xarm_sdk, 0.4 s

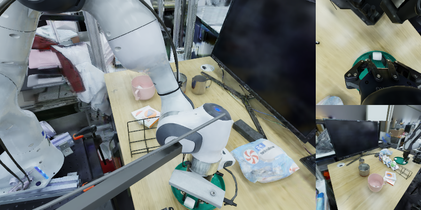R 416 -329 20, -17 -13 -98, -60 80 0, 42. Camera 202 -527 667, 33 68 -66, 90 -43 0
arm.set_servo_cartesian([415.8, -329.5, 19.8, -180.0, -12.3, -143.4])
arm.set_gripper_position(402)

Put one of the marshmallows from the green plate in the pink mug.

arm.set_servo_cartesian([415.5, -329.2, 19.9, -180.2, -12.4, -143.4])
arm.set_gripper_position(247)
